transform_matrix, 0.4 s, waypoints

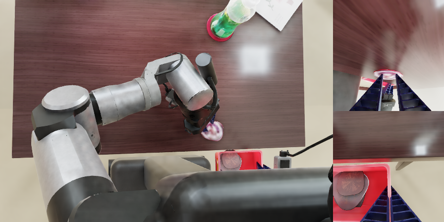R 19 -259 -31, 52 1 -85, 1 -100 0, 5. L 147 -75 14, -33 -42 -84, 78 -62 0, 28. Camera 143 212 865, 6 -18 -98, -2 -98 18
right matrix: 0.854 0.009 0.520 0.019 0.005 -1.000 0.008 -0.259 0.520 -0.004 -0.854 -0.031; gripper: 0.005
left matrix: 0.525 0.785 -0.329 0.147 0.662 -0.620 -0.422 -0.075 -0.535 0.004 -0.845 0.014; gripper: 0.028

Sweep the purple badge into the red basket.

right matrix: 0.854 0.008 0.520 0.019 0.004 -1.000 0.008 -0.259 0.520 -0.005 -0.854 -0.031; gripper: 0.000
left matrix: 0.538 0.773 -0.337 0.133 0.655 -0.635 -0.409 -0.092 -0.530 -0.001 -0.848 0.012; gripper: 0.027
